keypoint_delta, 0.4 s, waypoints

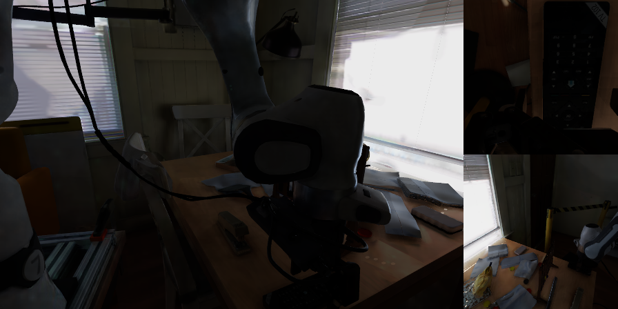R 141 368 350, 1 100 0, -42 0 91, 88. Camera 392, 0 31 95, 100 0 0

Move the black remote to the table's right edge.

R497424499495500499495500499
